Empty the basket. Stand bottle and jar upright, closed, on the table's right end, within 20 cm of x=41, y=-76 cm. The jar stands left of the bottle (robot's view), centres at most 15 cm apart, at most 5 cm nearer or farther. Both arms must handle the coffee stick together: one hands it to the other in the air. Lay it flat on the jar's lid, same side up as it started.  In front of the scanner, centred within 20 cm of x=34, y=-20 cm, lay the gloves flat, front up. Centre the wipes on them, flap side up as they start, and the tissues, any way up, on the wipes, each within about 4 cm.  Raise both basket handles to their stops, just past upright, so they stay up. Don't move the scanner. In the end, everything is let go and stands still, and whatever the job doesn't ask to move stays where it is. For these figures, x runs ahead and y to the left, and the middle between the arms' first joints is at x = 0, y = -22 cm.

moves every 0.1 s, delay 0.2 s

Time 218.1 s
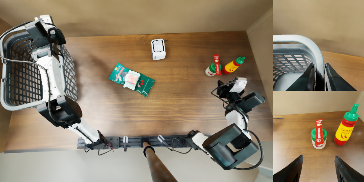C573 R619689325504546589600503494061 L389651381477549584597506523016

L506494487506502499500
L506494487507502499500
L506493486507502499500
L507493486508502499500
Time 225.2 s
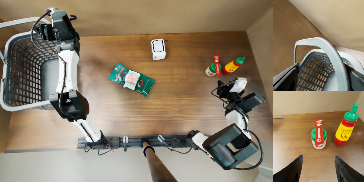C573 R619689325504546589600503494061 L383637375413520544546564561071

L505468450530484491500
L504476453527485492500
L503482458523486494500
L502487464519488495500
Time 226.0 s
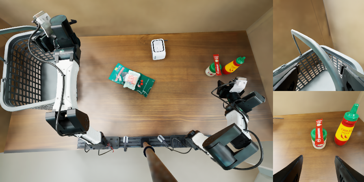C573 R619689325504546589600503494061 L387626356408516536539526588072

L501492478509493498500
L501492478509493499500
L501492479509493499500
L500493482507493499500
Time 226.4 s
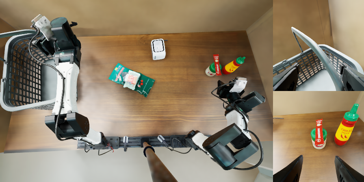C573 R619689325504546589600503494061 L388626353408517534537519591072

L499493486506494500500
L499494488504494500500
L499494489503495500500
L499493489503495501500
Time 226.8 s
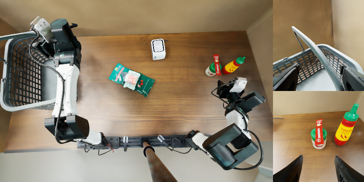C573 R619689325504546589600503494061 L388625351407516533535514592072

L499493490503495501500
L499493491503496501500
L499494493503497500500
L500497496
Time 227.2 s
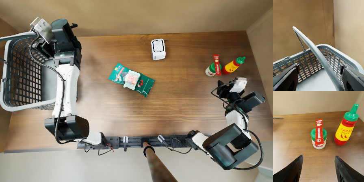C573 R619689325504546589600503494061 L388625349406516531533514593072

L500498497
L500498498
L500499499
hold
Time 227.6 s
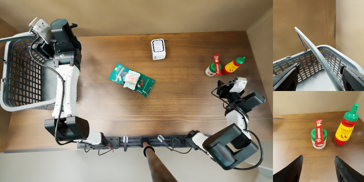C573 R619689325504546589600503494061 L388624348406515530532511594072

hold
L509498500499501500500
L519497500
L531495497500505501500
L538493495502509500500
L532495494502509500500
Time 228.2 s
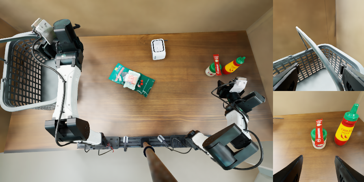C573 R619689325504546589600503494061 L392624347406516530532514594072

L522505493502509496500
L514518494500508493500
L507526492501507489500
L501527492504507485500
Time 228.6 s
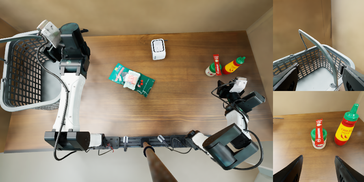C573 R619689325504546589600503494061 L401620340408515536537511592072

L493527487507504483500
L487526483509501482500
L488523489507500485500
L487523489506499485500
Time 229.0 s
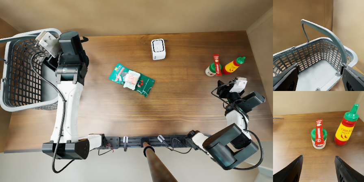C573 R619689325504546589600503494061 L399625331411526537539504592072

L484526486505497485500
L485524489504497487500
L485523486505496487500
L484526482504494487500
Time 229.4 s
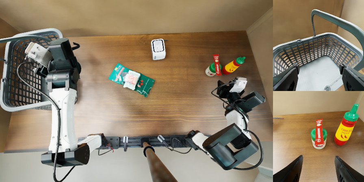C573 R619689325504546589600503494061 L393628323412534532533495594072

L481527477504492486500
L487523487504495488500
L488523486504494489500
L487527481503493488500
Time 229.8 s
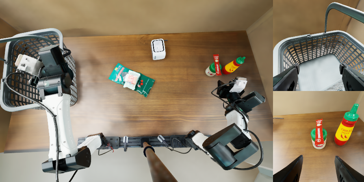C573 R619689325504546589600503494061 L387631313412541525522488597072

L483529474503490487500
L488523485504494490500
L490524485504493490500
L490528481503492489500
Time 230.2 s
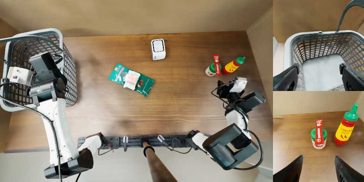C573 R619689325504546589600503494061 L383635304413546517511484598072

L488529476503490489500
L492524485504493490500
L494522488504495491500
L495523490503495491500
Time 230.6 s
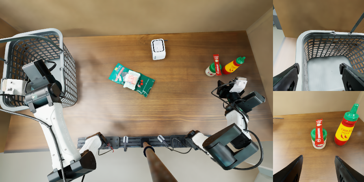C573 R619689325504546589600503494061 L379639295414551508498480598072

L496523490501495492500
L496521494501496492500
L497520496501497493500
L497519497501498493500
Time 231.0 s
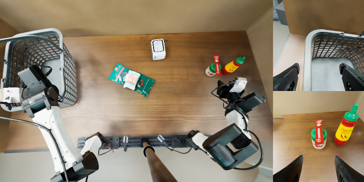C573 R619689325504546589600503494061 L378642288416555503489477597072

L498519497501499494500
L497518497500499494500
L497517498500499494500
L497517500500499494500
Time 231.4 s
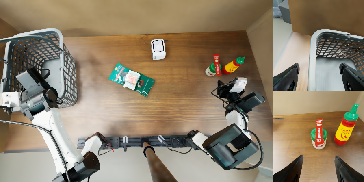C573 R619689325504546589600503494061 L377643286417556501485476596072

L498516502500500494500
L499516504500501494500
L500515505500501495500
L500514505499501495500
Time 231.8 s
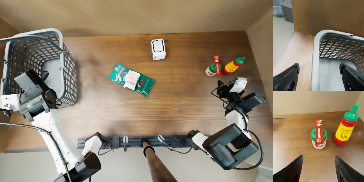C573 R619689325504546589600503494061 L376644284418557499482475595072

L499514505499501495500
L499514506499501495500
L499513506499501496500
L499511505499501496500
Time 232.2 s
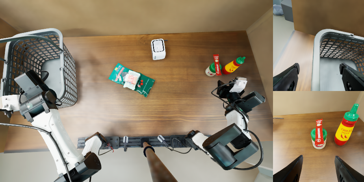C573 R619689325504546589600503494061 L377644284418558500482475595072

L499507504
L499503502
hold
hold
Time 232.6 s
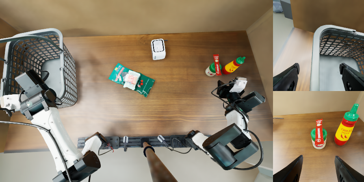C573 R619689325504546589600503494061 L376648285421561500482476595072

hold
L500504499500500501495
L501509499500500501495
L501512499500499501492
L502505498501499501492
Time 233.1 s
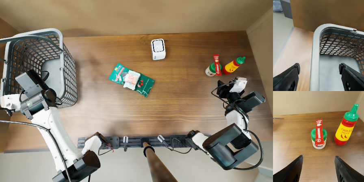C573 R619689325504546589600503494061 L376650285421561500482477596067

L502501498501499502492
L502501498502500502492
L502503498502500503492
L502503498502500503492
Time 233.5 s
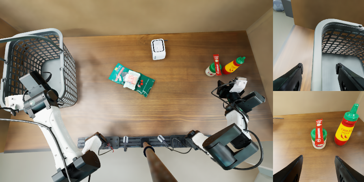C573 R619689325504546589600503494061 L377653285422562498481479596055

L503502498501499503492
L502499498501499502492
L501496499502499503492
L501495499501500503493
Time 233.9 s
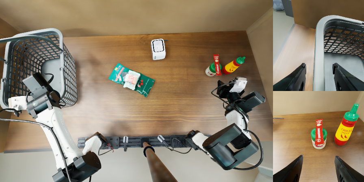C573 R619689325504546589600503494061 L377656285422563498480478596045

L501495499501500503500
L501495499501500503500
L501495499501500503500
L501495498
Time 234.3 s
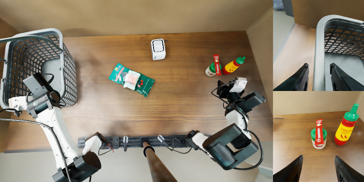C573 R619689325504546589600503494061 L377656285422562498480478595037

L501496499
L501498500
hold
hold
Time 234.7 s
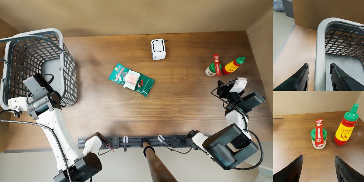C573 R619689325504546589600503494061 L377655284420561498480477595037

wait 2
L500500500500500500495
L500500500500500500495
L500500500500500500492
L500500500500500500492
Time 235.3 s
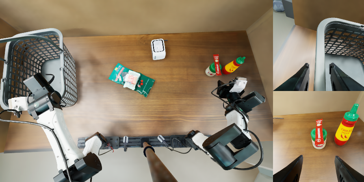C573 R619689325504546589600503494061 L377655284420560498480477595032

L500500500500500500492
L500500500500500500492
L500500500500500500492
L500500500500500500492
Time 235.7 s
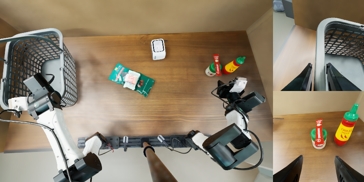C573 R619689325504546589600503494061 L377655284420560498480476595021

L500500500500500500495
L500500500500500500495
L500500500500500500506
hold
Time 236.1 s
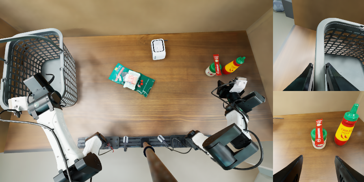C573 R619689325504546589600503494061 L377655284420560498480476595020

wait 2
L500495500497500499500
L500490500495500499500
L499483501493500499500
L497480502492500499500
L496478503492499499500
L496477504492499500500
